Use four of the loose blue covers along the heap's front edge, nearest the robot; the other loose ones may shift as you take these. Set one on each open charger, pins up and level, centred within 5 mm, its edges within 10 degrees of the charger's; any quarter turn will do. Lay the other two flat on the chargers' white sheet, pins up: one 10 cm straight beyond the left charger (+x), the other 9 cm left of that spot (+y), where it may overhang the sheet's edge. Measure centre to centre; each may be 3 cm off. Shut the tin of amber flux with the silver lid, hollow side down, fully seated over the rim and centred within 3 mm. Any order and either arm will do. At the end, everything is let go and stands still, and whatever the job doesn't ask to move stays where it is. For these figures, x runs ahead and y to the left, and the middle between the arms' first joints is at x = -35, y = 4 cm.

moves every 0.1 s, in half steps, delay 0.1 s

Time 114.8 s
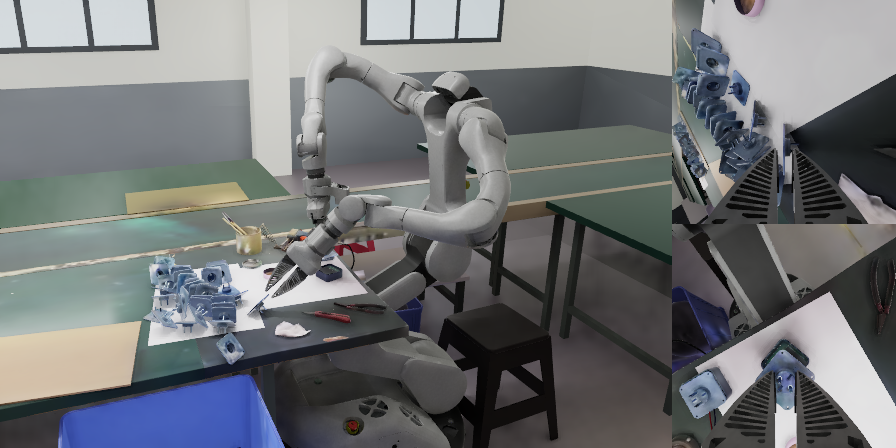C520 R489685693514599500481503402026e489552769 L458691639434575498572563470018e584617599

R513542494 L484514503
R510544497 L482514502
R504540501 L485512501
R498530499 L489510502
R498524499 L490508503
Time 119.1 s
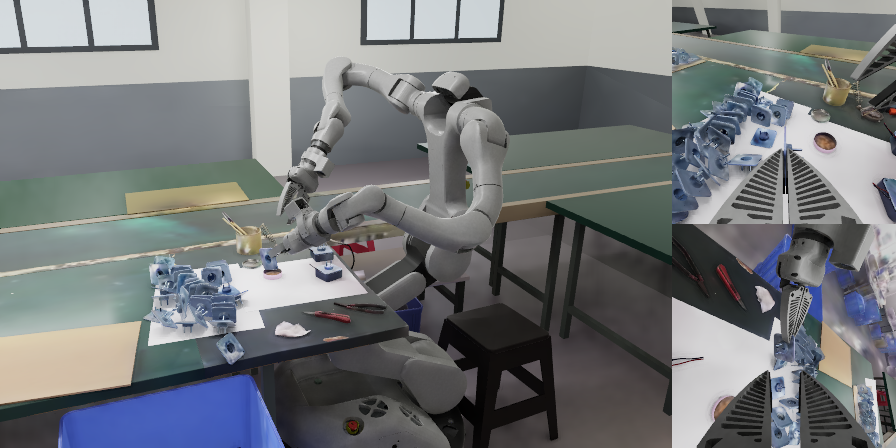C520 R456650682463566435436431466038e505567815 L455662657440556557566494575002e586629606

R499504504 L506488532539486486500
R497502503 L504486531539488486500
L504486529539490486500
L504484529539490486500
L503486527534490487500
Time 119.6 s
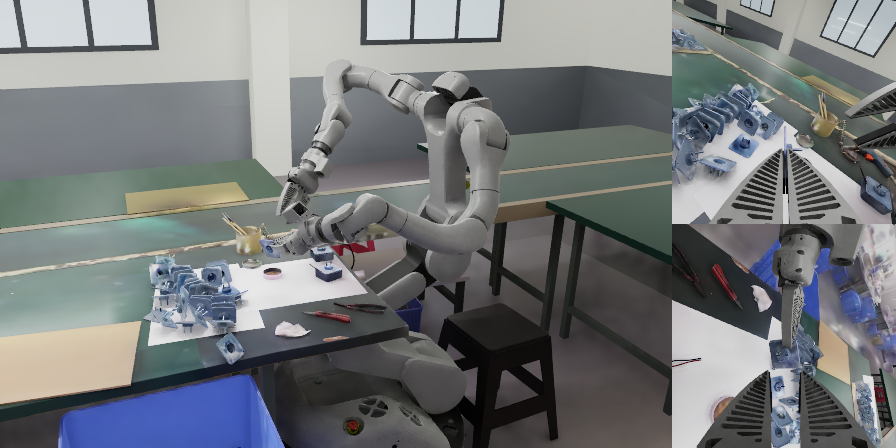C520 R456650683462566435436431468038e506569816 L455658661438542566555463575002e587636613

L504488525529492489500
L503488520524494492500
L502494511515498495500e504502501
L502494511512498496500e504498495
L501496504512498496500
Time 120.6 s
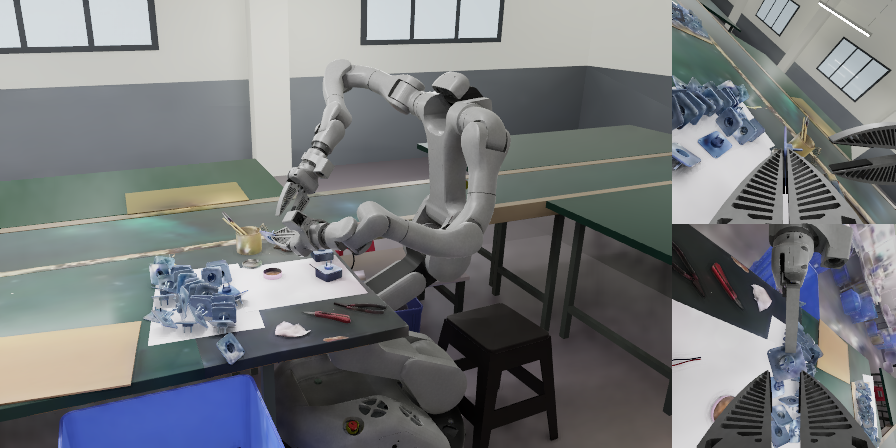C520 R456650683462566435436430468038e506569816 L455653665437527572544436563002e586641618

L501500504e505496491
hold
hold
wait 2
R487514483
R475530463500498500500
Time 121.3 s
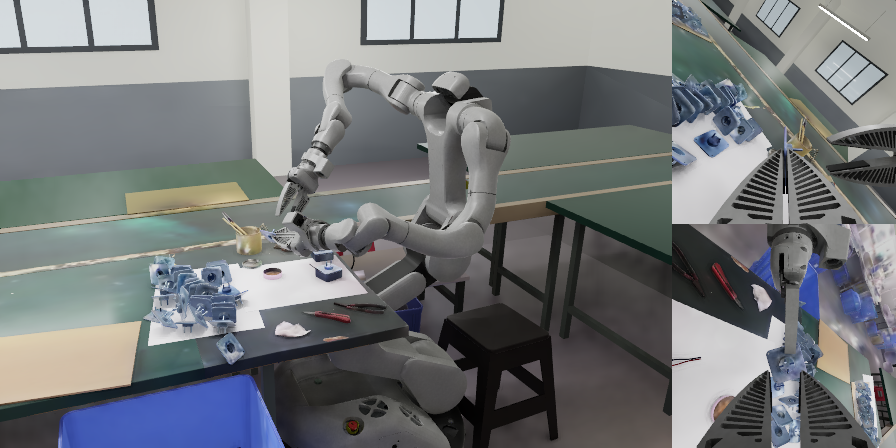C520 R455650682461565435436430468038e505569815 L456653666437526573544434561002e587641618

R482542462
R491540467499496496500
R495530473
R495524477 Le507490486
R500520481 Le508488484
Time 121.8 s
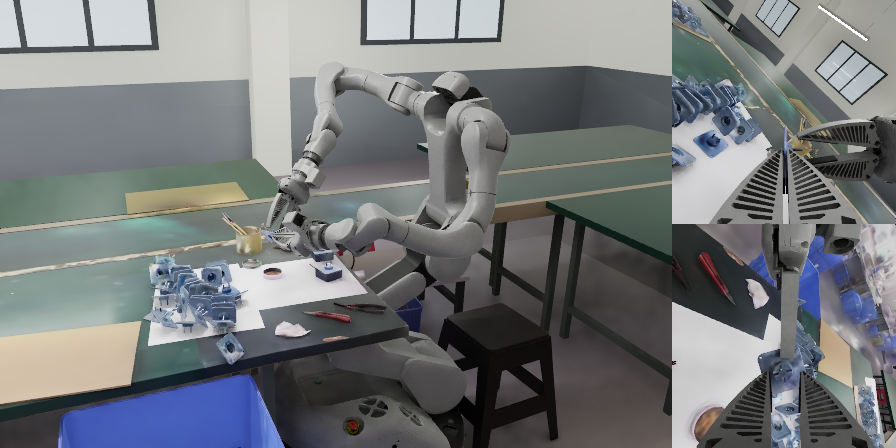C520 R449657675462565435436430467038e499570808 L456653666437525573544434561002e587641618

R502516484 L499504491
R504508489
R505504493
R504500495498500499495
R504498495498500499495
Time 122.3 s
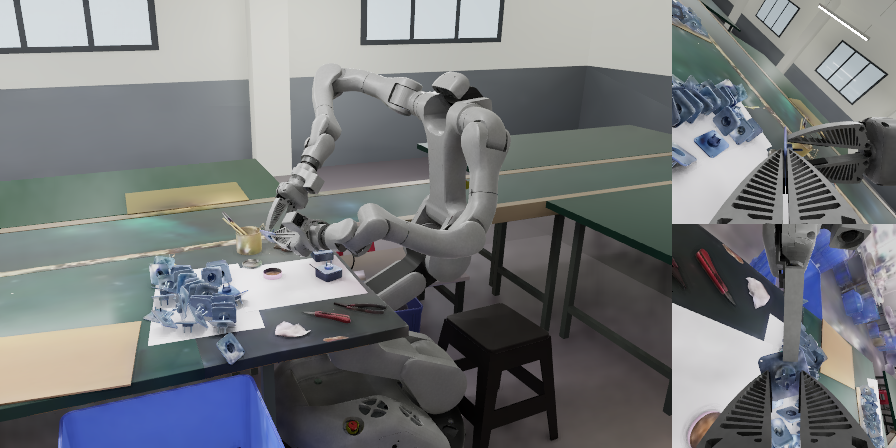C520 R448659673462566435436430467037e497571805 L455653666437526573544434561002e587640616

R506500496501500498490
R505500498501498498490
R503500499500498500490e502508505
R503498499500500500490e502508505
R502502501500500500495
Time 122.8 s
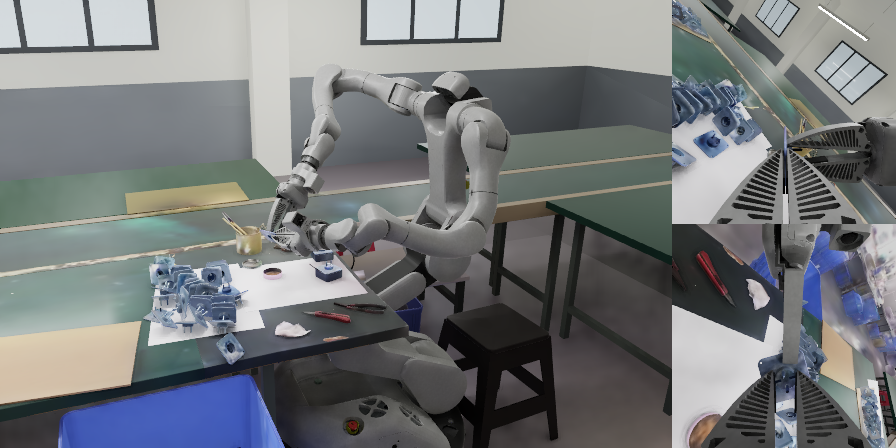C520 R448659673463566434436431467026e497572805 L455653666437526573544434561002e587639616

R502502501500500500495
R502500501500500500495 L502500501500500500522
R503500499500500500505 L502500501500500500522
L502500501500500500515
hold
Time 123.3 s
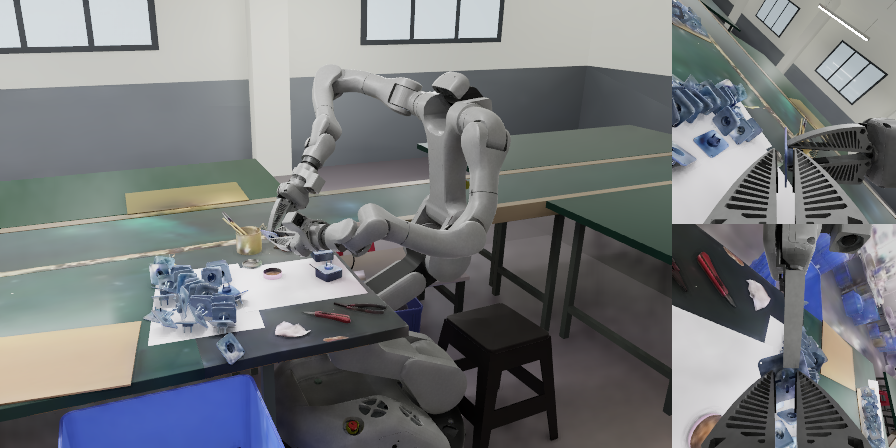C520 R449659672463566434436431467026e497572805 L455653666437526573544434561021e588639616

hold
hold
hold
R491506514503500499500 L511494487
R482514526505498498500 L523490472
R489524532515496493500 L528494463494500500500
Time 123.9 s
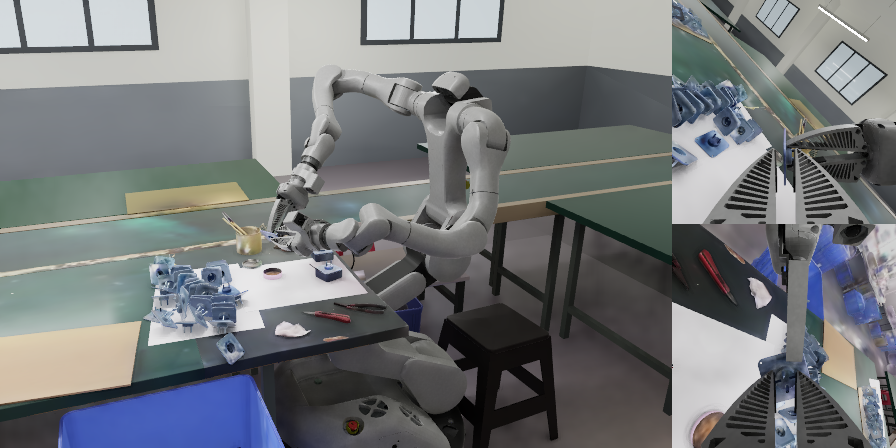C520 R448661674464567435436432466026e497572805 L457652664437525573544434561023e588639615

R499530532526492488500 L526498463485500499500e526466458
R507532528529490485500 L500514477475502498500e500458458
R510532525529490485500 L474538482465502498500
R513530522530490487500 L452538491464502500500
R515526518530488487500 L443538499464500500500
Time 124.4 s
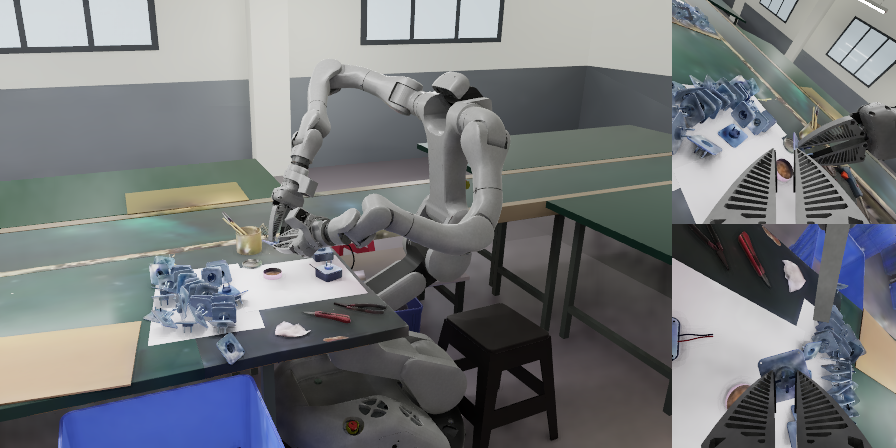C520 R449671683476584451431450448026e495567800 L457657660438540568544446571023e589632608

R508514507517492493500e487490470 L458520498477500500500
R509512505515492493500e489496473 L461520503480500501514e465476492
R516524514521492488500 L450540503475498499514e455476495
R514520509518492492500 L452532498477498500508
R518518504518490492500 L449528501477498500500
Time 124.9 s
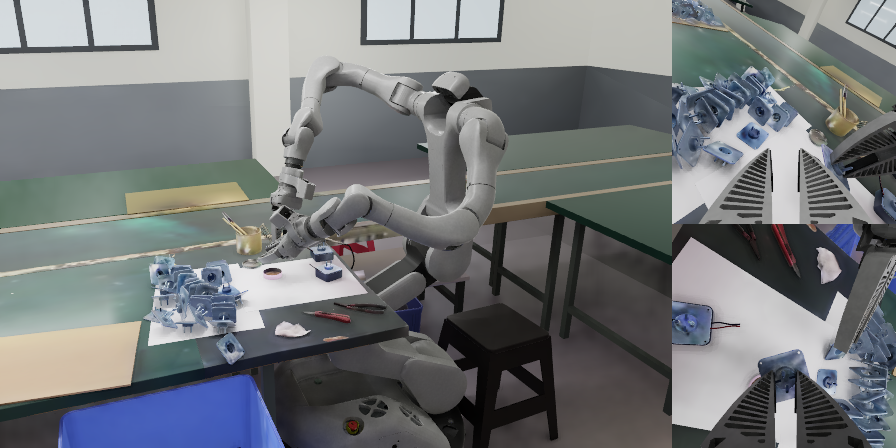C520 R452676686487593466432467435026e491564790 L447666663439555557543463582035e578627608

R523522506521490488500 L445538506475498499500
R520518503519490490500 L450532510478498501500
R525520502519490490500 L450530508478498501500
R525518502519492490500 L452532510477498498500e445480518
R523516500516492491500 L456524510480498497500e447476517
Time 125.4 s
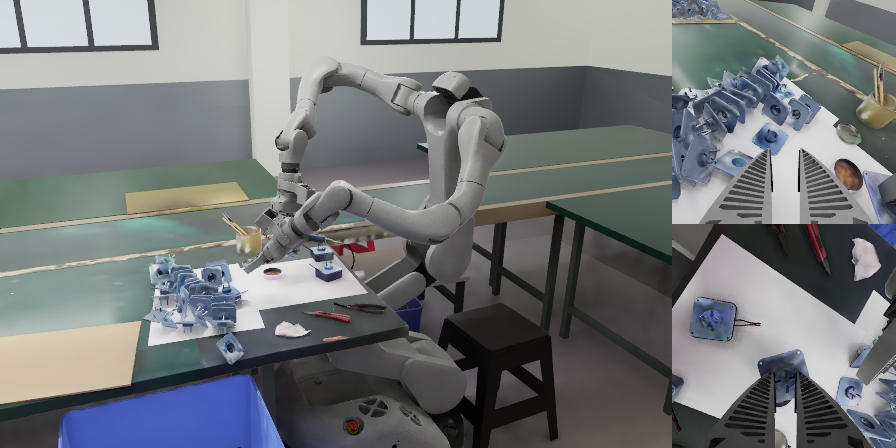C520 R456681688497598482435484426026e488562779 L435677665439566543542480589035e566625612

R517512500511494493500 L465510502487498500500
R516510497510494495500 L471512503487498500500
R518508498511494493500 L476516502487498500500
R518508498508494494500 L481512506490498499500
R514506496506496496500 L485512501490498499500
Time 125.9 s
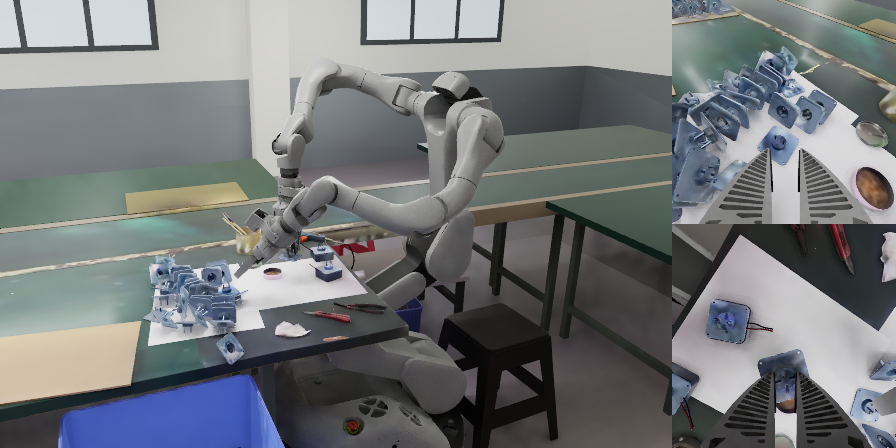C520 R460684689502600492438496422026e487563771 L428682668439572534540490591035e557622616

R511504498506496496500 L487510502492498499500
R510504497506496496500 L489508500494498500500e485484501
R510504497503498497500 L492508499e485482499
R510504497503498497500 L488504492494498500500
R509504499503498497500 L489506496494498500500
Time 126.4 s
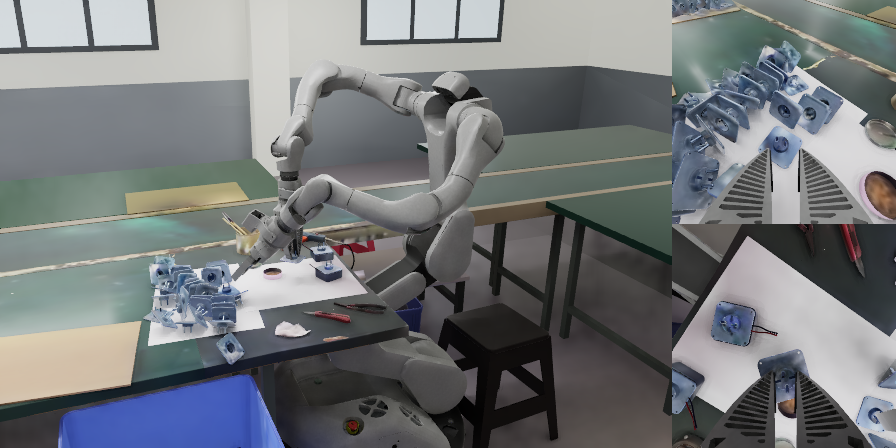C520 R462685688505600497439501421026e487564767 L426684668440574529538495592035e553620618

R509502499503496497500 L491506501494500498500
R507502498 L494504498
R505500498 L496500499
hold
hold
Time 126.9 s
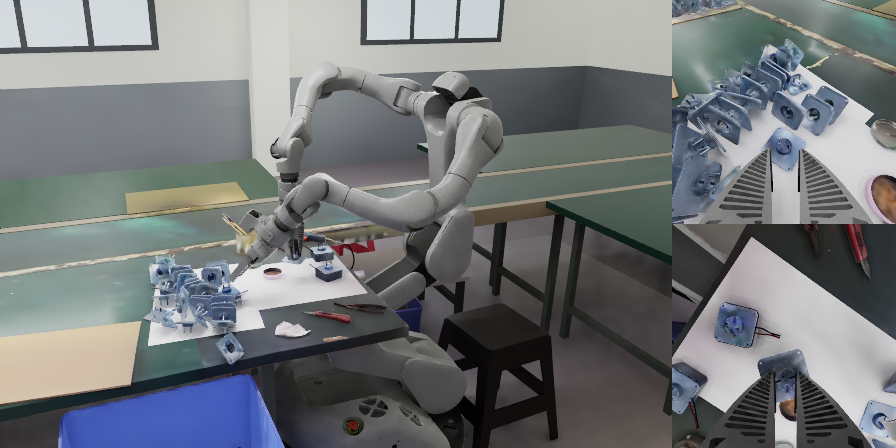C520 R463686688506600499440503420026e487565765 L424685669440575527538497592035e551619619

hold
hold
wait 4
R506528496502502501500 L485518505
R511558493 L471536511497502501500
R508552496 L475524510
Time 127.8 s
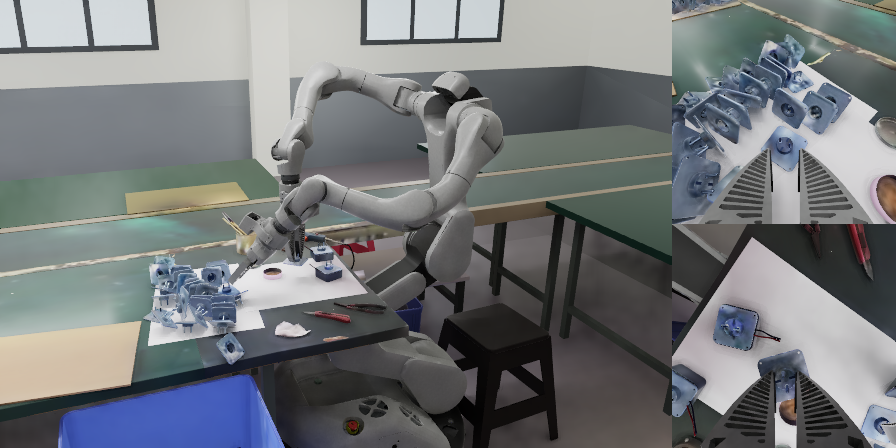C520 R464689687507600499441503420026e487566764 L423689669441576527538498592035e550618620

R504546499 L476514508
R500548500 L476520508
R501550503 L477522511
R501542504e499536497 L479516512
R499532504e500530500 L482512508
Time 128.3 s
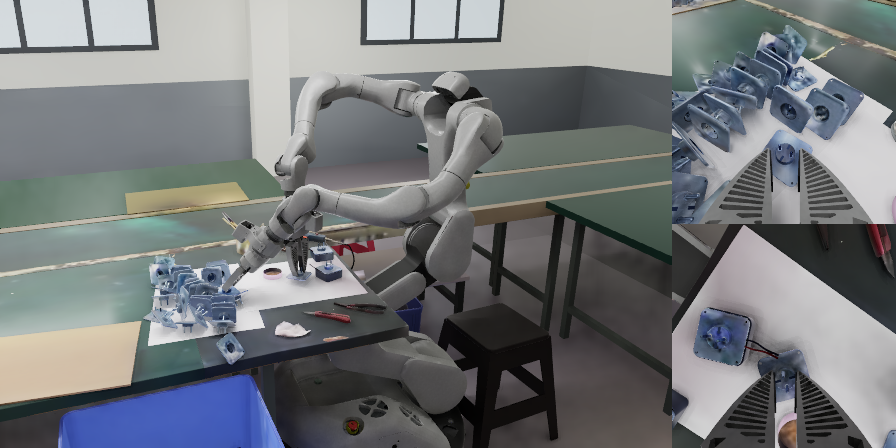C520 R466699686507600499441503420026e486573761 L418695671440576526539499592035e546617625

R501528504 L485510507
R498516506 L490504503
R495508502 L495498502
R493504502499502502514 L497498501499502502495
R495504502499502502513 L497498501499502502495
